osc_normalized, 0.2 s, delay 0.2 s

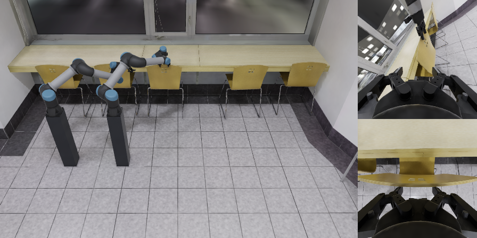R 760 -771 90, 30 0 -95, -1 -100 0, 85. L 675 -431 144, 58 -72 -38, -72 -24 -65, 85. Camera -2283 -935 1819, 77 0 -64, 0 -100 0

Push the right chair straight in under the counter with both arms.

[0.048, -0.019, 0.014, -0.001, 0.000, 0.010, -1.00, -0.004, 0.040, 0.040, 0.000, 0.000, 0.000, -1.00]
